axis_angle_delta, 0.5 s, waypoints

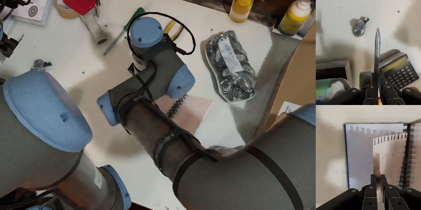R 486 198 140, 0 0 -100, -20 -98 0, 8. L 393 580 278, 0 0 -100, -10 -100 0, 4. Camera 70 14 1135, 35 13 -93, 35 -94 0

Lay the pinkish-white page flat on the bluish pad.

right position: 1.3 5.3 -7.0; rotation: -0.76 0.36 0.54 0.1; gripper: 0.0
left position: 0.0 -0.1 0.1; rotation: 0.77 -0.39 0.51 0.4; gripper: 0.0
